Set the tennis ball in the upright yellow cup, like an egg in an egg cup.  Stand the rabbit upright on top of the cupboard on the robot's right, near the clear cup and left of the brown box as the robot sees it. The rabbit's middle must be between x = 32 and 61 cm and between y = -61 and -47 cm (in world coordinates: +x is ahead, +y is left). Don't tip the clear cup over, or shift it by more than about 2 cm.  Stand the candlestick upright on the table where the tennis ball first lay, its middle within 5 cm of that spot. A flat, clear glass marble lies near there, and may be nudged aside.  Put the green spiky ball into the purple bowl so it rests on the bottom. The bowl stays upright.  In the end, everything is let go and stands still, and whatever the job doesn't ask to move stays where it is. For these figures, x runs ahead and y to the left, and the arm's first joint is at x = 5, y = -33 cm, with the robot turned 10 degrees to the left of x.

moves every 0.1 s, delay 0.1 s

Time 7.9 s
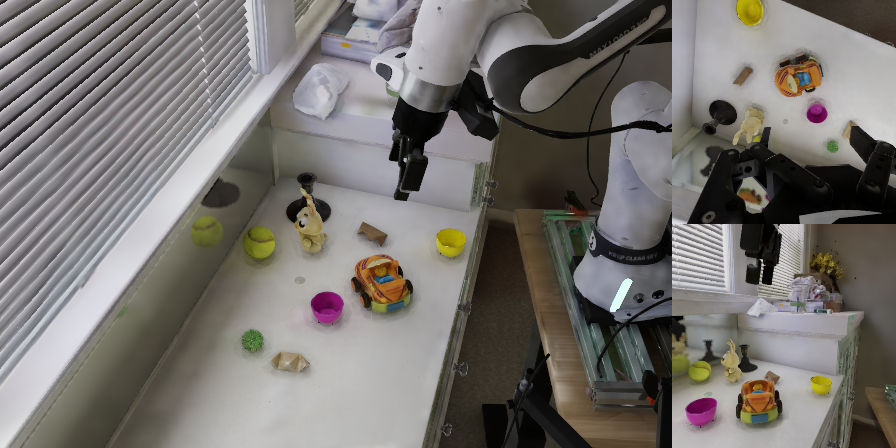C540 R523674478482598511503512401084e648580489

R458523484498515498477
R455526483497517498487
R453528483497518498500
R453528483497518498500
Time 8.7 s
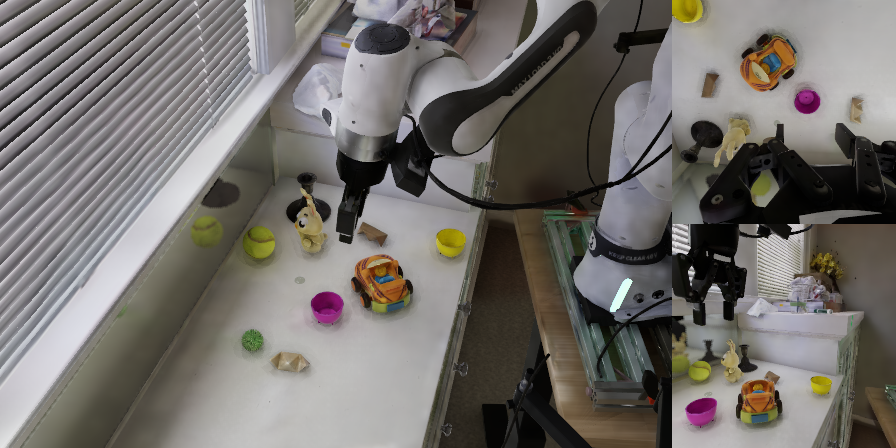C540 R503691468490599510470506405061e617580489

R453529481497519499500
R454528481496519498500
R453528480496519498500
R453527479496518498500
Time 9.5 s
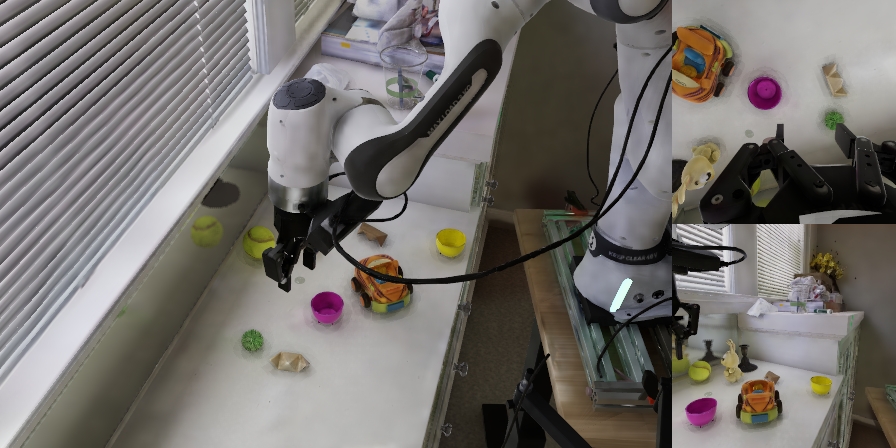C540 R482708456496600503438500422061e587592490

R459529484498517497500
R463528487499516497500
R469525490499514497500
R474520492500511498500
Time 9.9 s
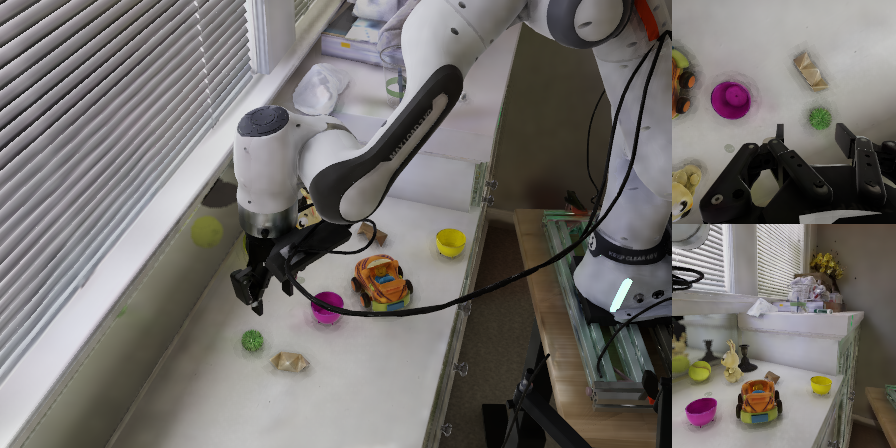C540 R472717452499600500426499433061e576600488

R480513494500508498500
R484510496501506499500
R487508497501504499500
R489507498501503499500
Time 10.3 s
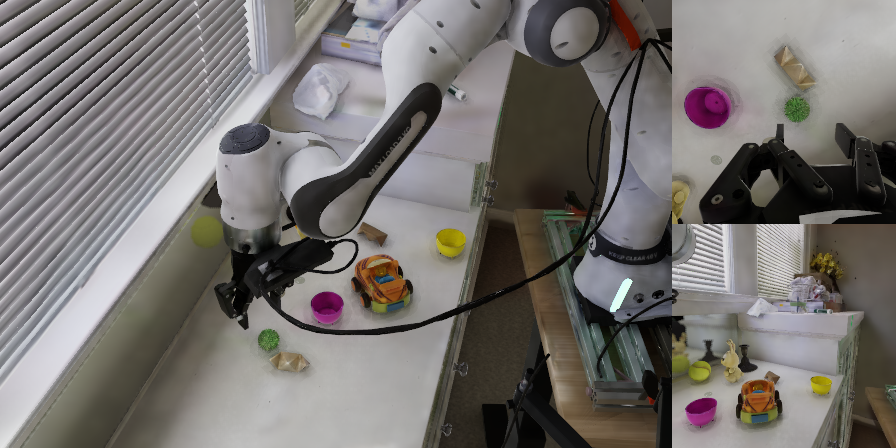C540 R468722450499600499422499437061e571605488

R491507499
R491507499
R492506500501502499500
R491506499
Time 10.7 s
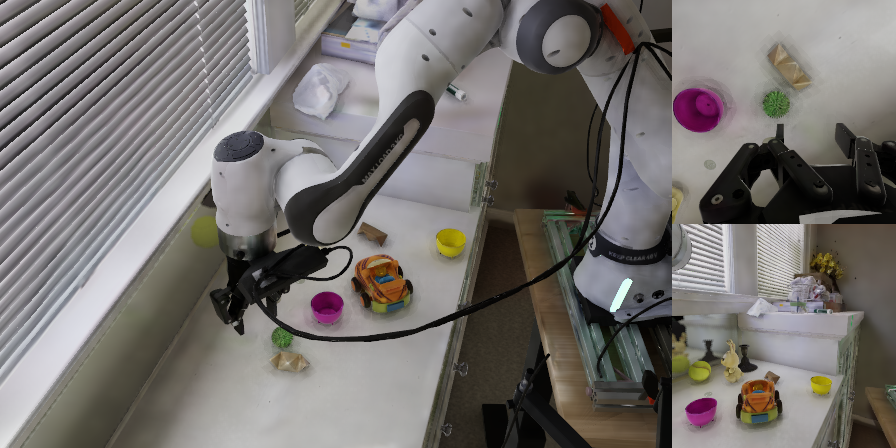C540 R467725450500600499422499438061e569608487

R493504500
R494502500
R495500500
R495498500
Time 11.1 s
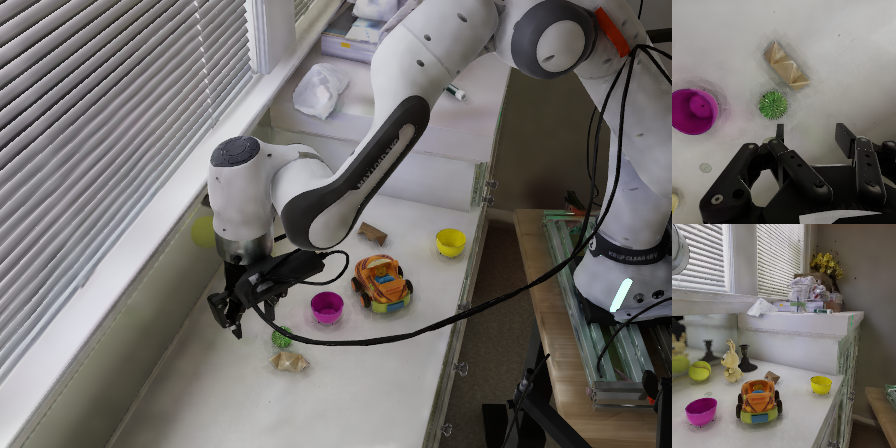C540 R466727450500600498421499438061e568609487

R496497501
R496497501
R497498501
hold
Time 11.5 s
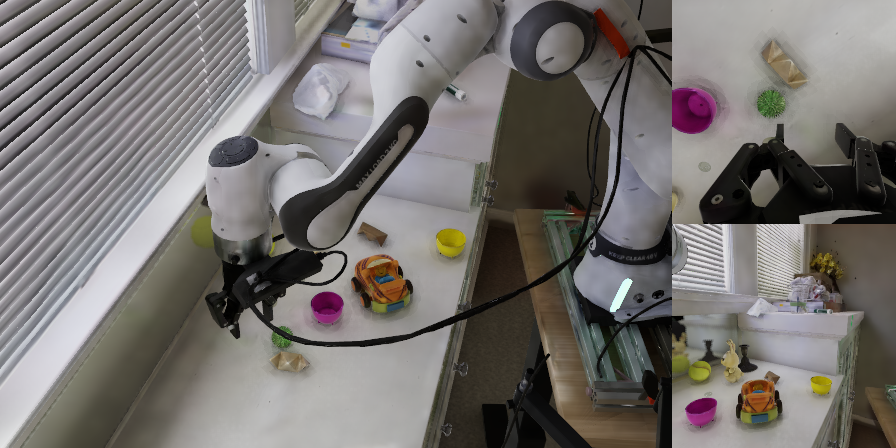C540 R465726450500600499421499439061e567610487

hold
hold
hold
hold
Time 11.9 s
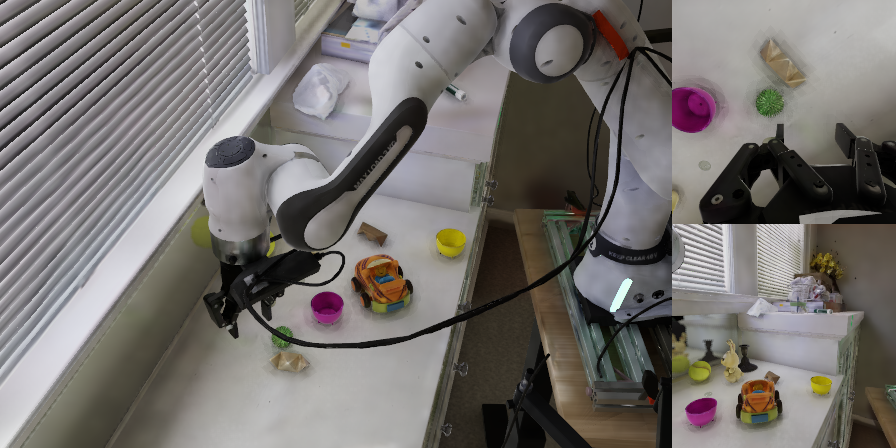C540 R465726450500600500421500439061e567610486

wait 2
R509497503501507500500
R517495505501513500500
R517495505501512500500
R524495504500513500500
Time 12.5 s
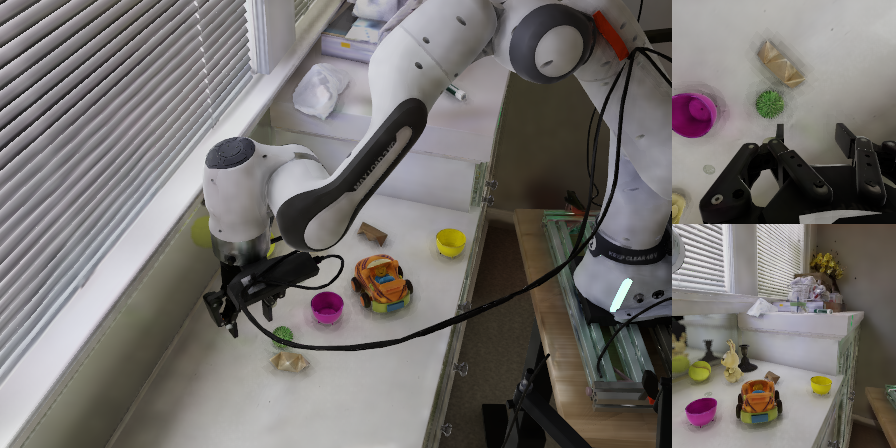C540 R465726450501600500416501446061e568609486

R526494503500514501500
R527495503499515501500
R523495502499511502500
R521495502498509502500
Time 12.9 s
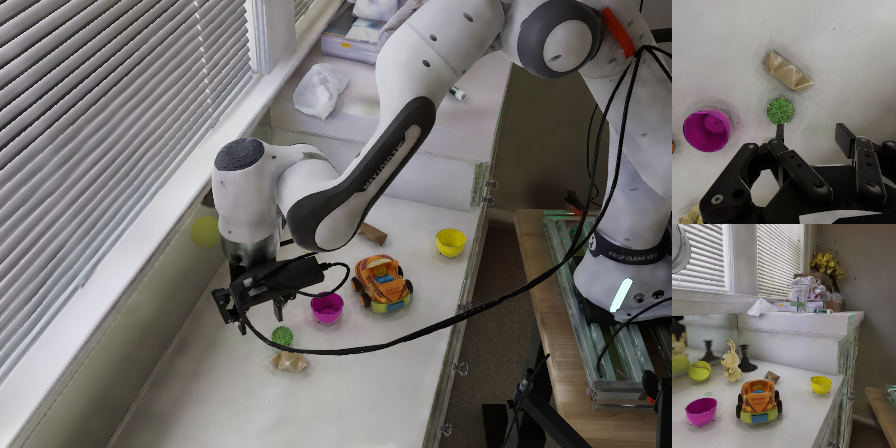C540 R470726451501600502409502458061e570607486

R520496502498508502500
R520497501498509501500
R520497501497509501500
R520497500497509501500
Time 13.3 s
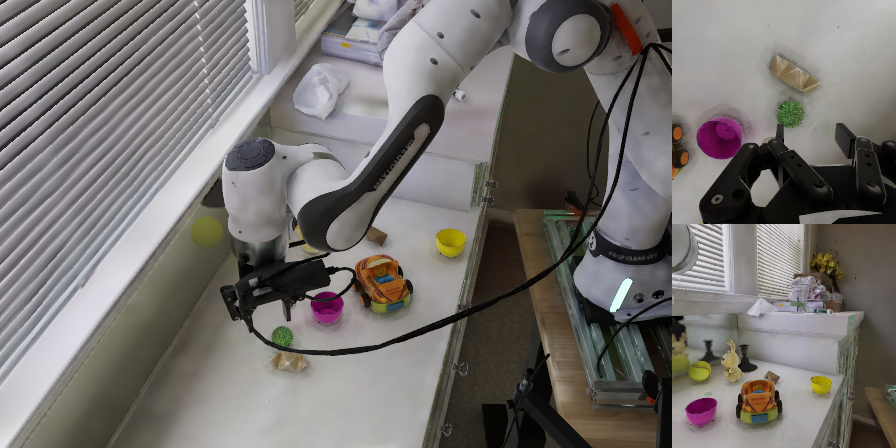C540 R473727452501600503407502464061e572605485

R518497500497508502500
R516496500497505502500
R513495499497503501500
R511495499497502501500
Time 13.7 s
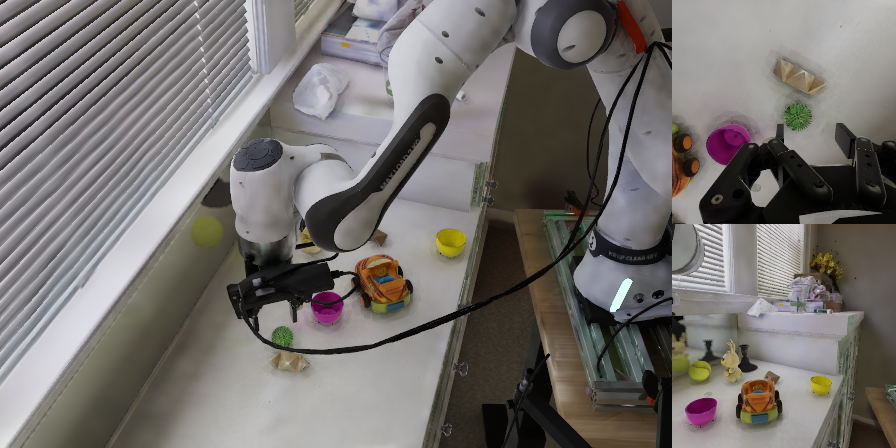C540 R475727452501600503405502469061e573603485

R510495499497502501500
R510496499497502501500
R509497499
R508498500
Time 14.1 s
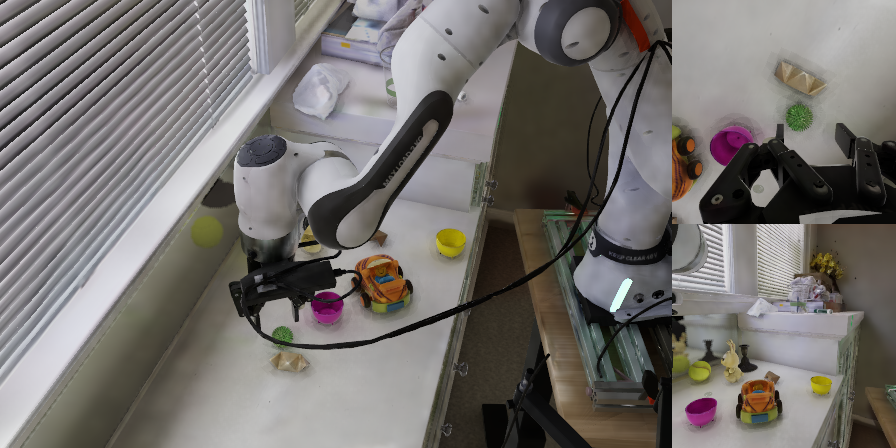C540 R476726452500600501404501471061e574602485

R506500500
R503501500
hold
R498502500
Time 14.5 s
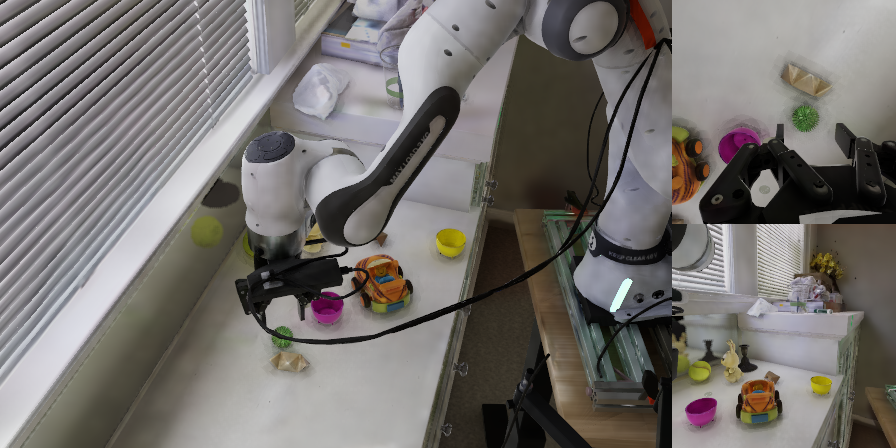C540 R478725452500600500404500472061e576600486

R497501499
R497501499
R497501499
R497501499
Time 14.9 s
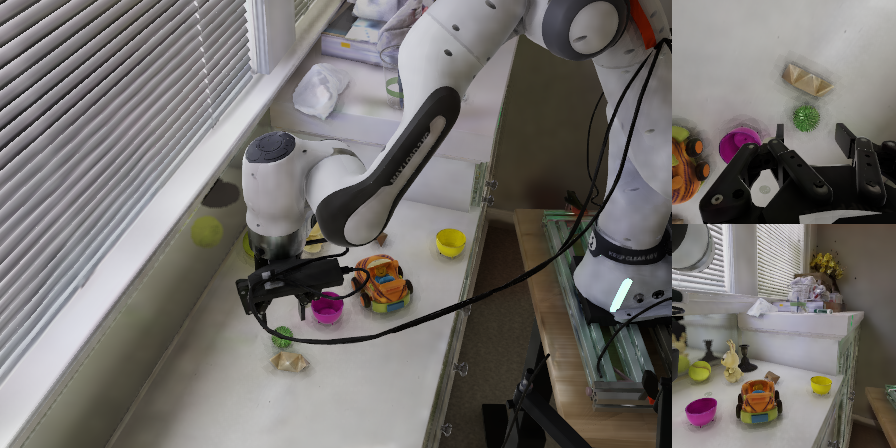C540 R478725452500600500404500471061e576600486

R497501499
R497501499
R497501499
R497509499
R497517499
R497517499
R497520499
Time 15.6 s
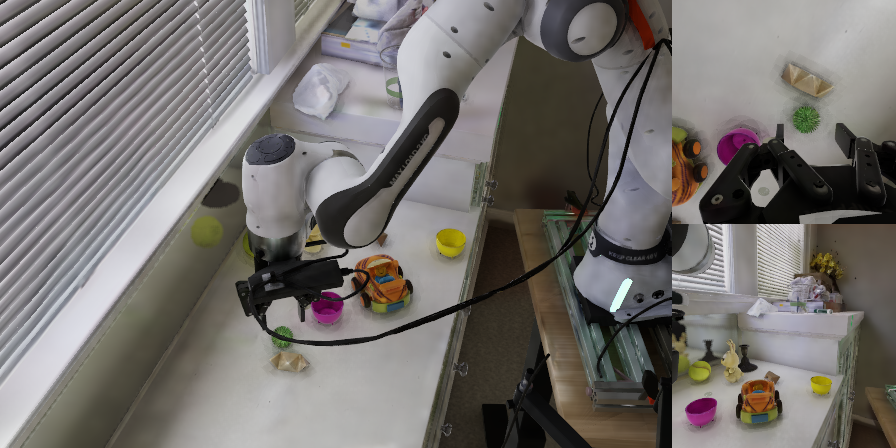C540 R478728452500600500404500471061e575601485

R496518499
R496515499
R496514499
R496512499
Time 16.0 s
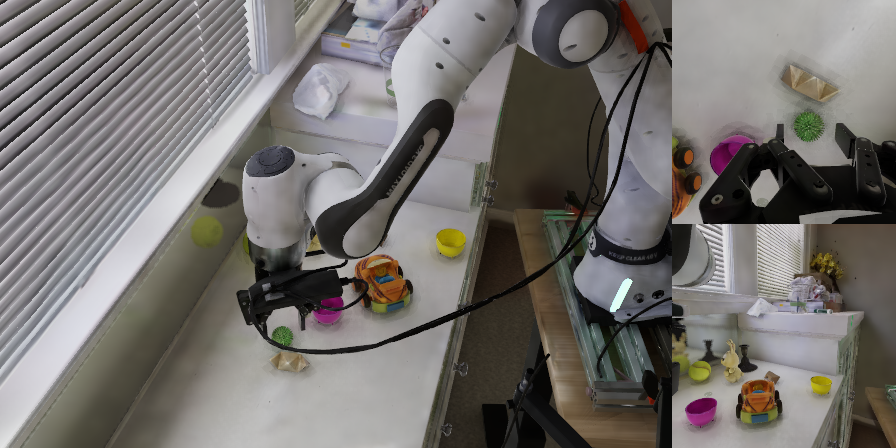C540 R478732452501600499404500471061e573603485

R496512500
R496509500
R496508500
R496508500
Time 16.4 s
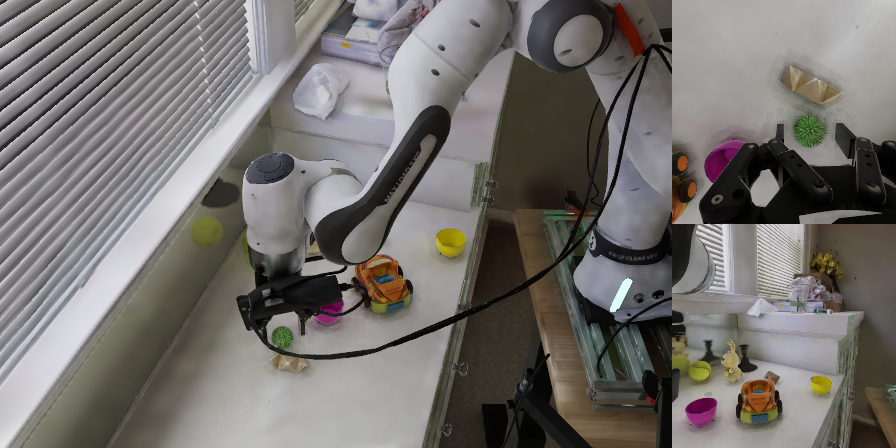C540 R478735452501600499404501471061e572605485

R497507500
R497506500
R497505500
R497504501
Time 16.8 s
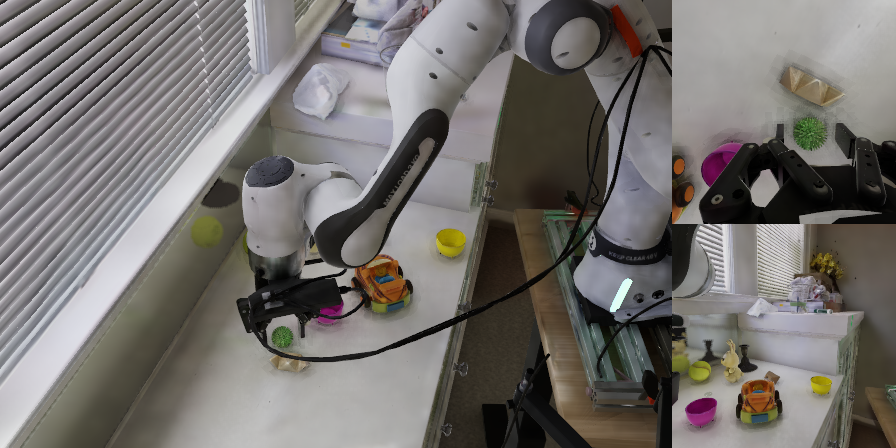C540 R478736451501600499404501471061e571605485

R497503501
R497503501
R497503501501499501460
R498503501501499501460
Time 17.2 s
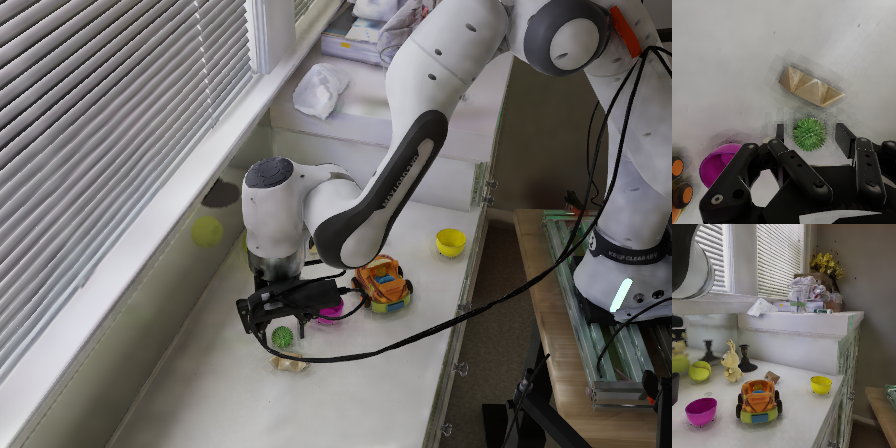C540 R477737451501600499404500471058e571606485

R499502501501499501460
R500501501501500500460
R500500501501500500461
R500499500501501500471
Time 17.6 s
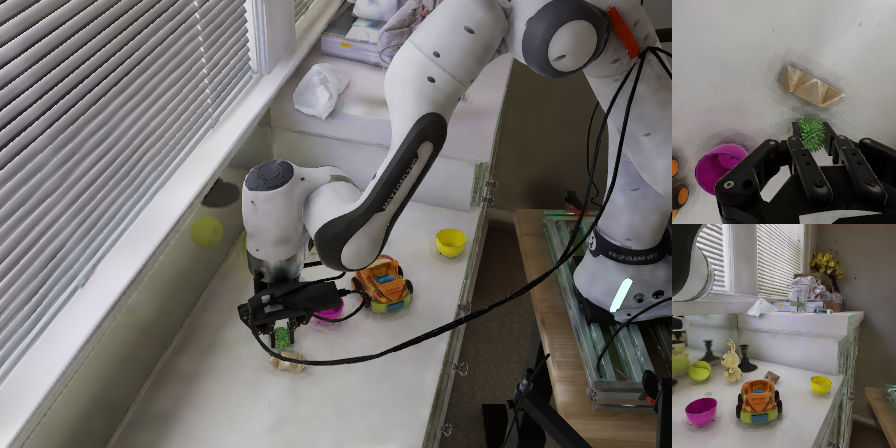C540 R477737452500600500405500470028e571606485

R500499500501501500472
R501500500500501500472
hold
hold
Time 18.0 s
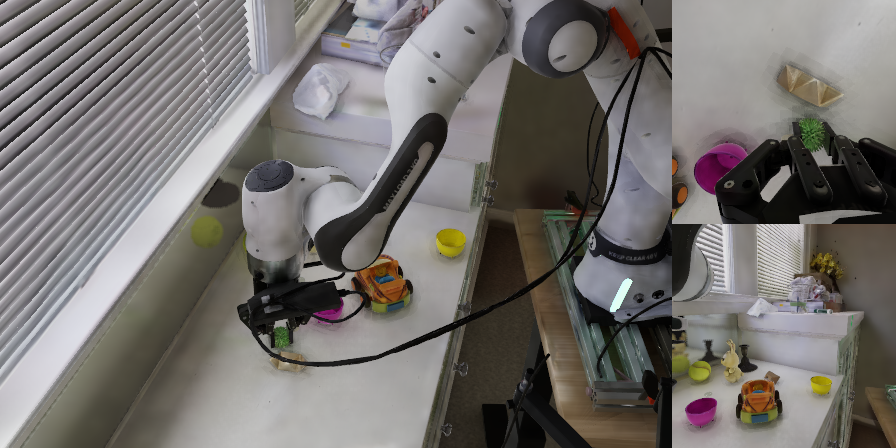C540 R477737451500600500405500470028e571606484

hold
R500489505
R499479509
R507465518
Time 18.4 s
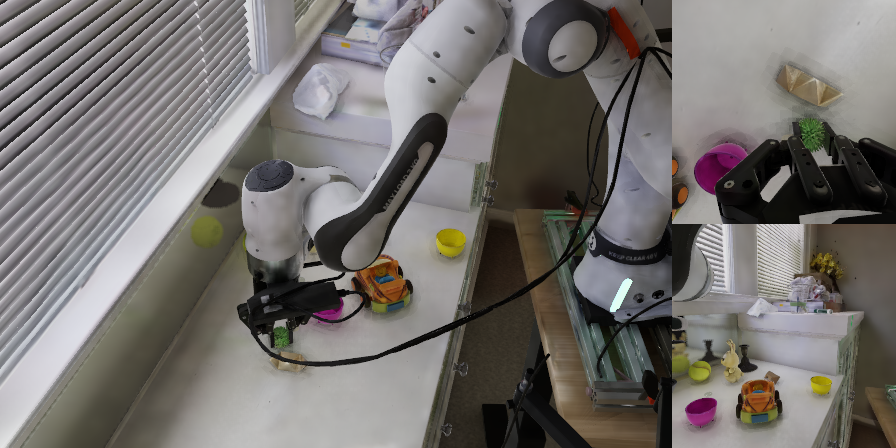C540 R476736452499600500404499471028e572605485

R518454526
R534450531
R549451533
R558463526499498497490
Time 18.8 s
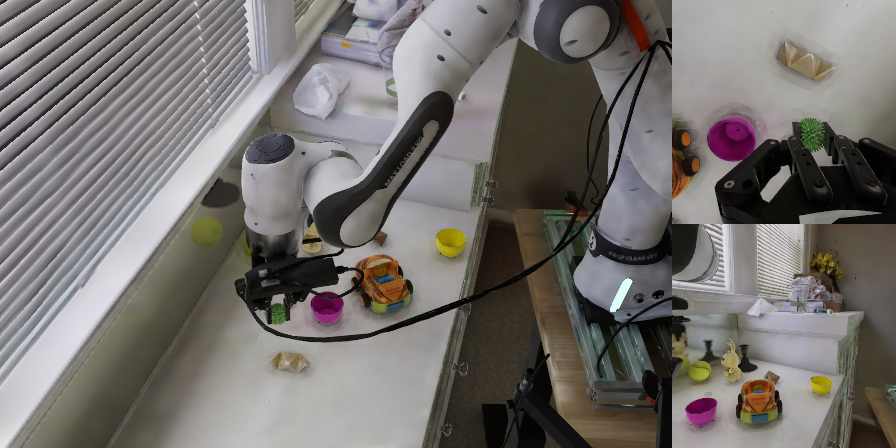C540 R476727458498600502404498472028e576601487

R560474520498498497490
R550485511498498497490
R541498507498498498490
R531506505497498499490
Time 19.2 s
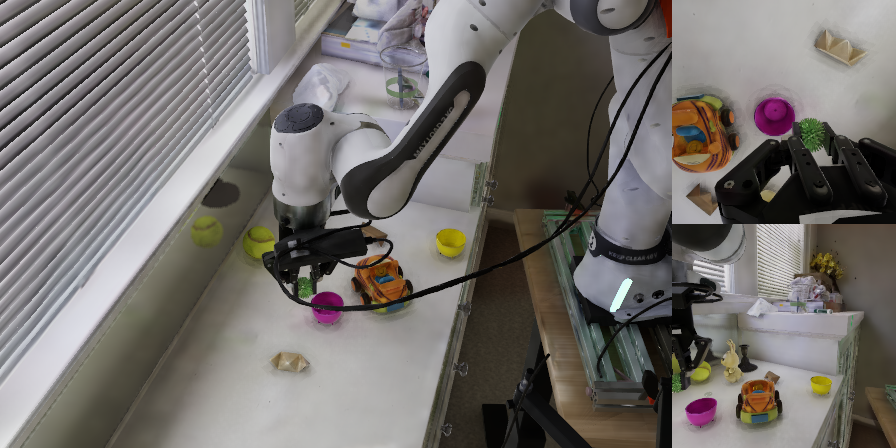C540 R489720465500600503404501472028e586592489

R525510504497498500490
R519508504497498500490
R515506503497498500490
R511505502497498500490
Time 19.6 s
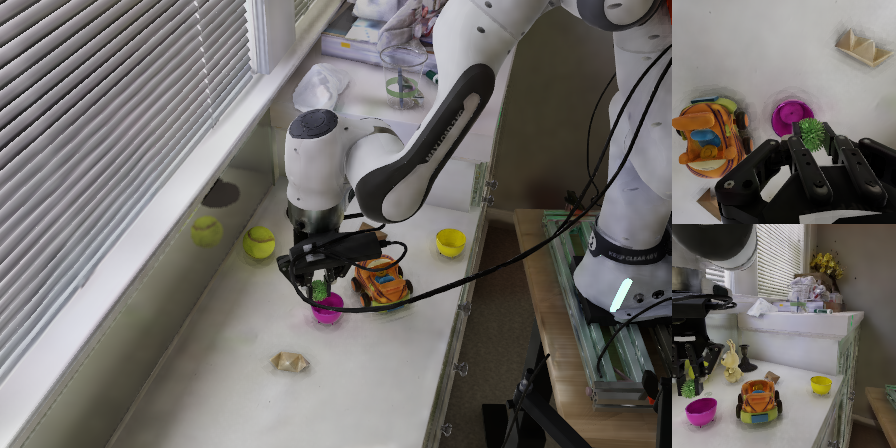C540 R493724466501600503404501472028e588591489

R509505502497498501490
R508506502497498501490
R508508502497498500490
R507509502497498500490
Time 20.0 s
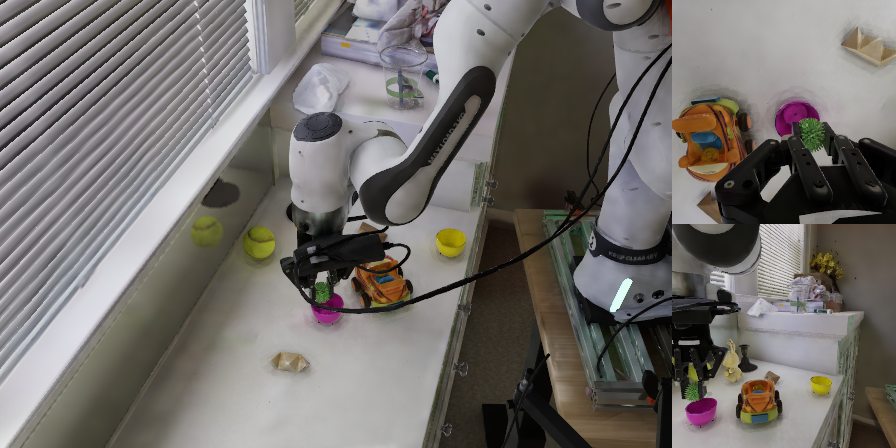C540 R494726467500600502404501472028e587591490

R506507501
R505505501
R504502500
R504501500
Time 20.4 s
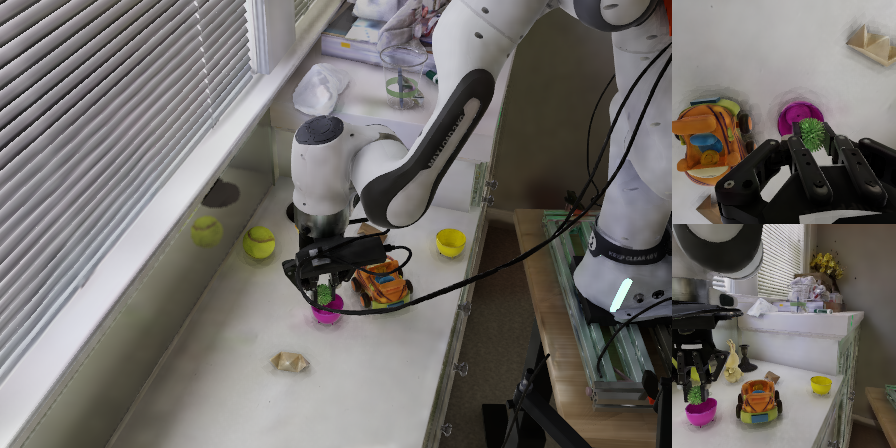C540 R495727467500600502404501472028e587591490

R504500500
R504500500
R504500500
R504500499
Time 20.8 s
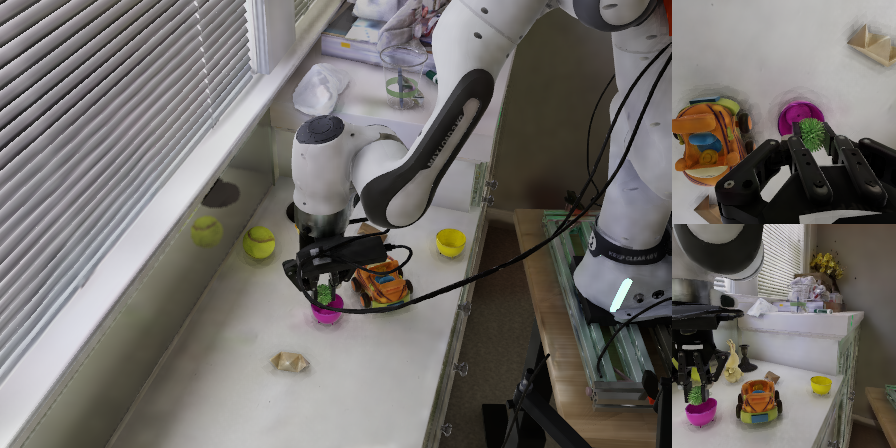C540 R495728468500600501404500471028e587591490

R503498498
R503498498
R502497498
R502497500
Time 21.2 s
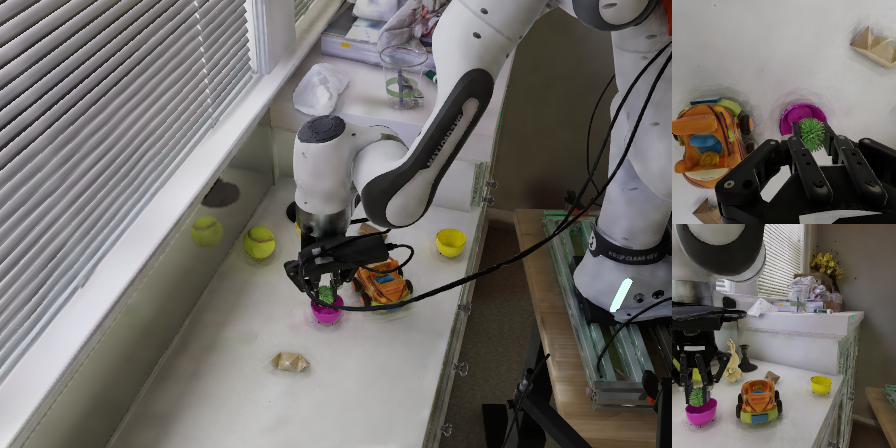C540 R495728467500600500405500470028e587591490

R501497501
R501498501
hold
hold
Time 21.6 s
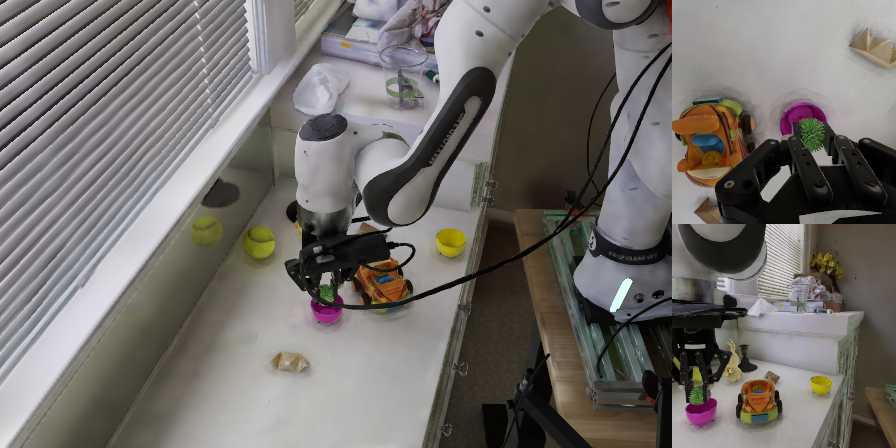C540 R496727467500600500405500470028e588591490

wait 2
R500503500
R500506500
R501507500
R500508500
R498507500
R497507500
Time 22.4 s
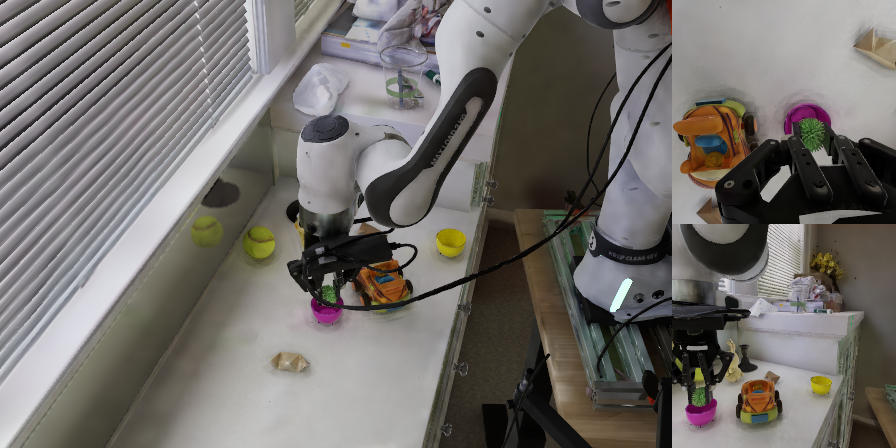C540 R497728468500600500405500470028e588591490

R497506500500501500522
R496505500500501500522
R496505500500501500522
R496505500500501500514
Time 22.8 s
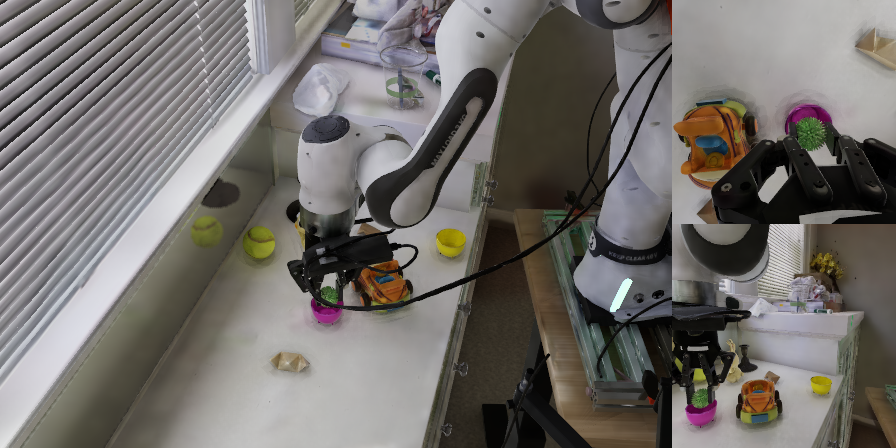C540 R497728468500600500405500470045e588591490

R493490502500501500505
R489476505
R482464517501497503500
R478456529502492506500
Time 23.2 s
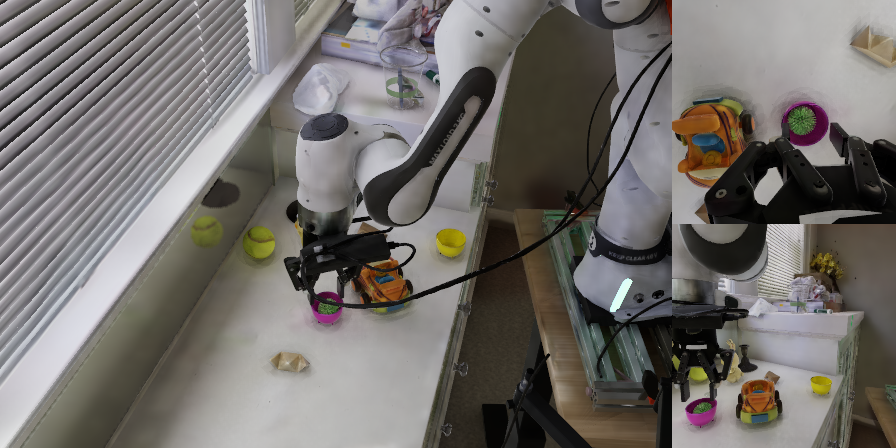C540 R494725469499600499404498471050e589590491

R478460539503488508538
R480467544504486509538
R483476542504486509535
R484485542505485510525
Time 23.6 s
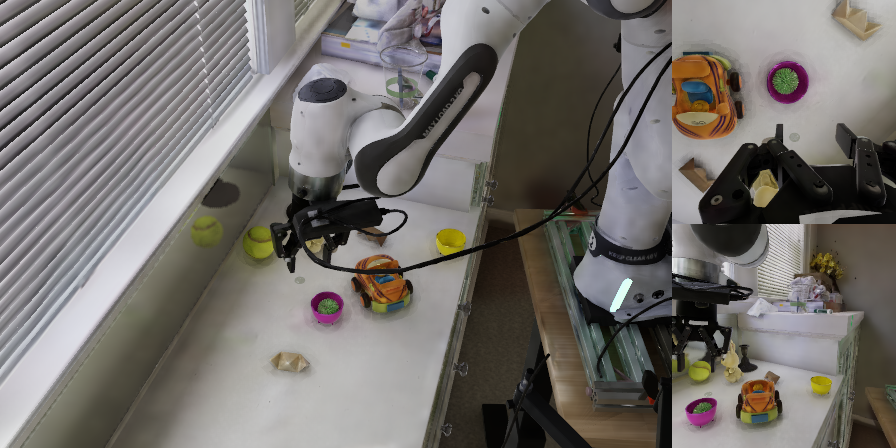C540 R486715480489599500409490460071e592588493

R485490543505484511516
R487493541505484511507
R487495543505484511500
R486498543505484511500
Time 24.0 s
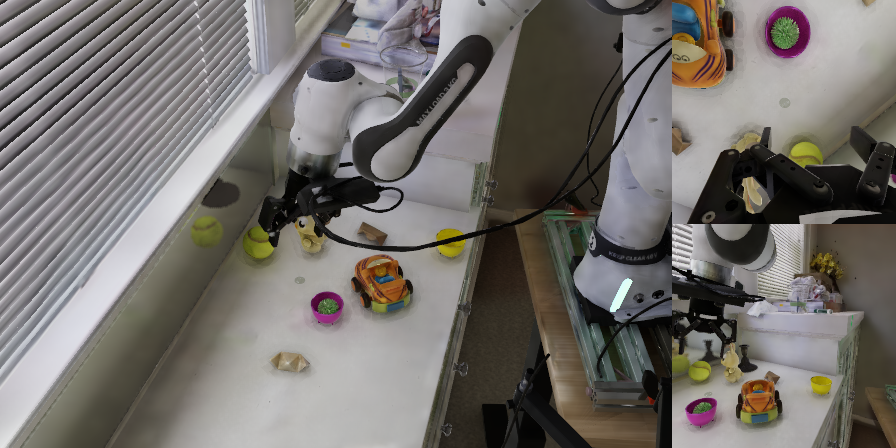C540 R480714492478597501417481448088e593588497

R486499539505485510500
R483506533504485510500
R481512524503486509500
R480515517502488508500
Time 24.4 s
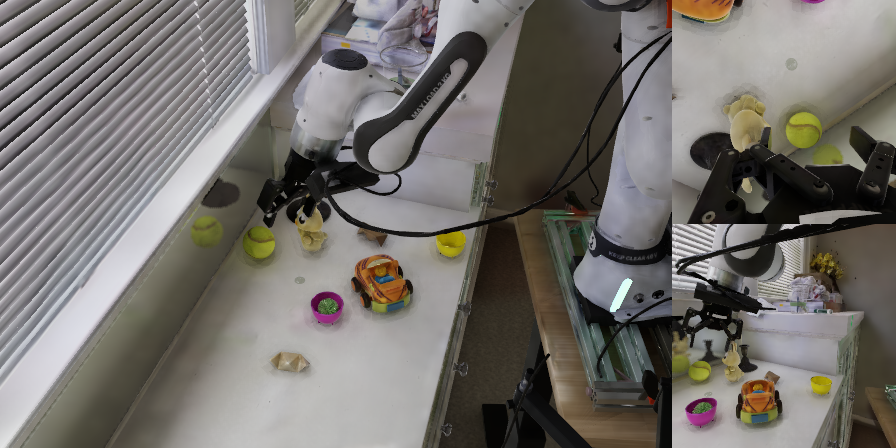C540 R476714504467594501427475436088e592589500

R481516512502489506500
R485512506501492504500
R485509503501494503500
R484507501501495502500
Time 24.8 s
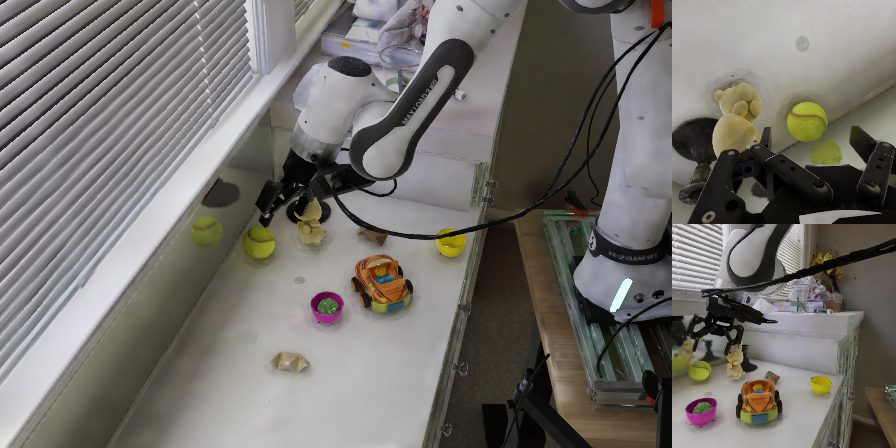C540 R473718508462593500434473430088e588591503

R484506500501496502500
R484506500500496502500
R484507500500497502500
R485507501500497502500
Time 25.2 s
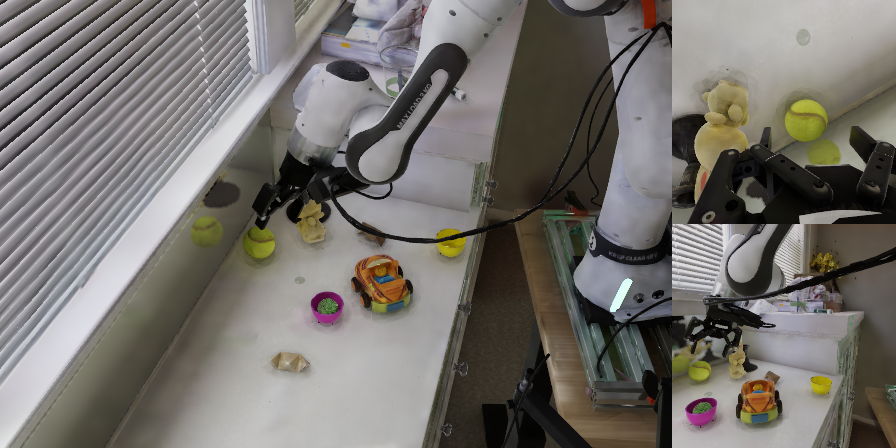C540 R470720509461592499435472429088e586593504

R485507501500497501500
R487505500500497501500
R489503499
R491501498
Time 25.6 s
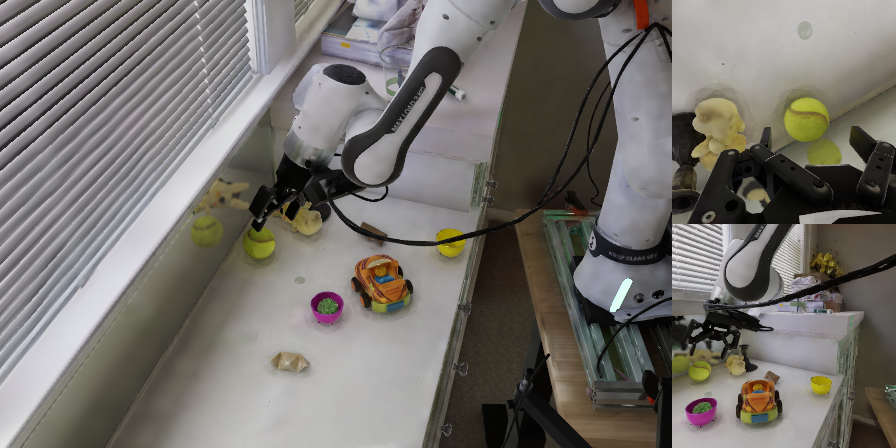C540 R469722510460592499436471428088e584594505

R492500498
R493500498
R494500498
R496501499
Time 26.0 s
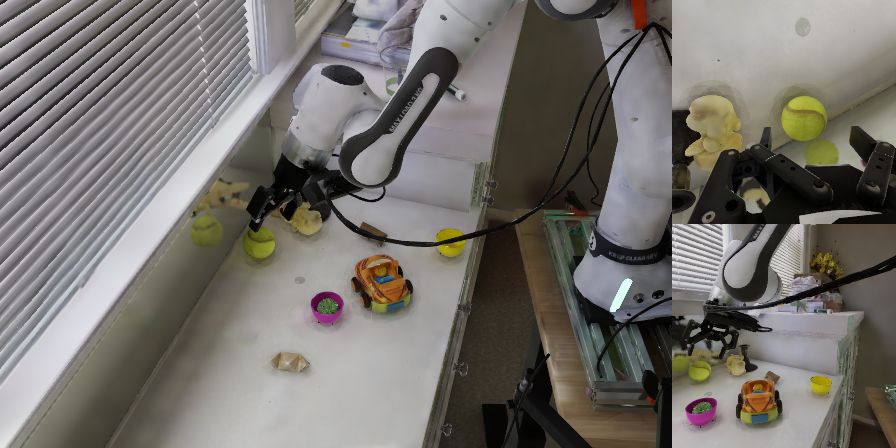C540 R467722509459591499438471427087e583595505

R498501500
hold
hold
hold
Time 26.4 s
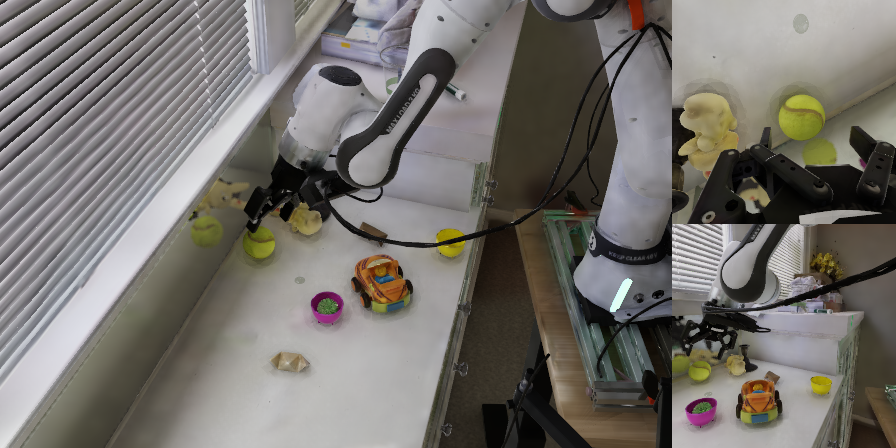C540 R466722509459591498438471427087e582596506

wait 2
R498508499
R495517500
R494517500
R492520500
R490519500
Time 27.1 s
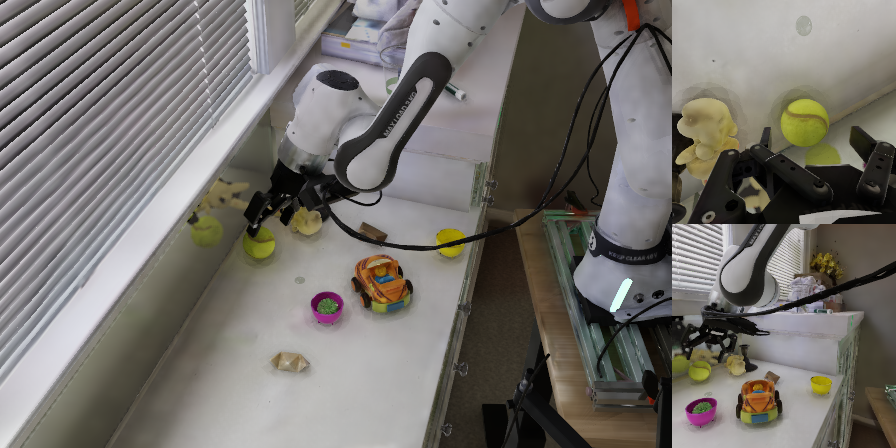C540 R466726509461592497437471428087e580598506

R491516501
R491514501
R491512501
R492510501
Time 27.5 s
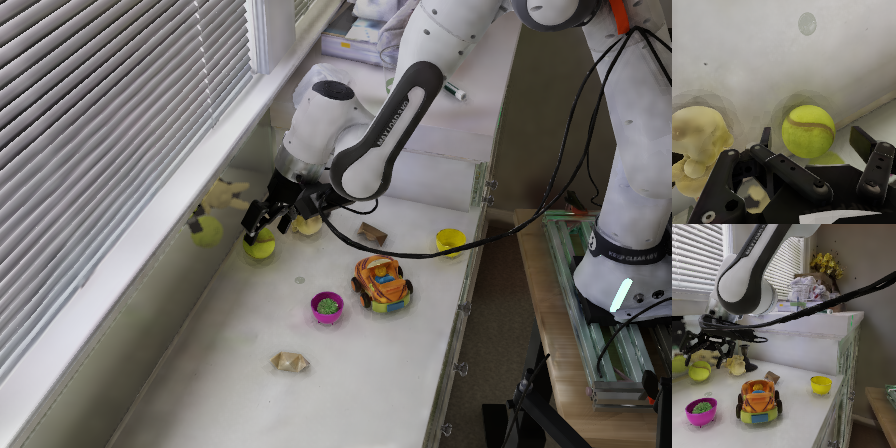C540 R464731509461592497437471428087e577601507

R493508501
R493508502
R493508502
R494506502
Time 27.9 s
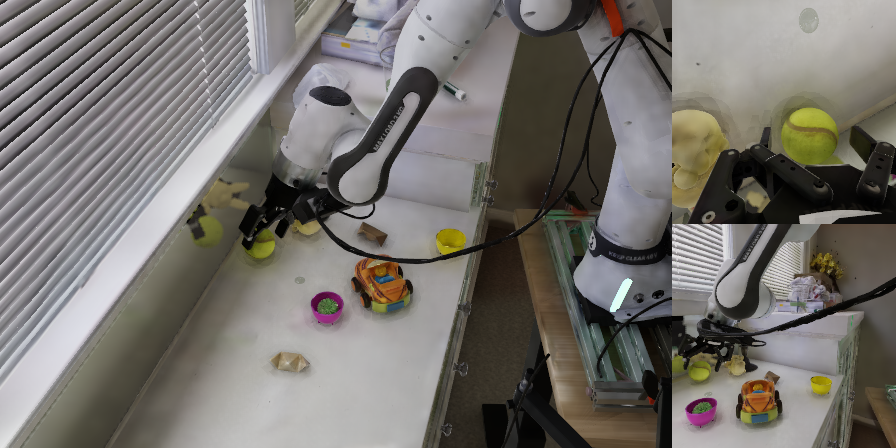C540 R463733509461592497437471428087e575602507

R495505502
R496503501
R496502501503499501500
R497502501503499501500
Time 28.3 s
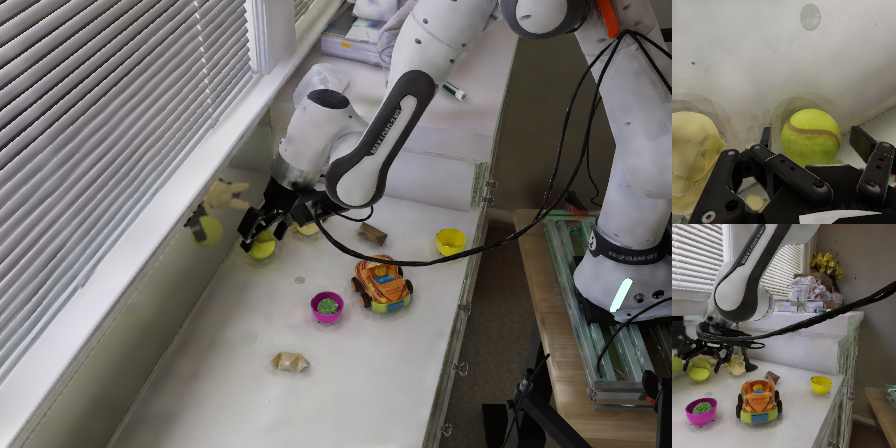C540 R463734509461592497437471428087e574603507

R497502501
R497502502502500501460
R497501502502500501460
R497501502502500501460
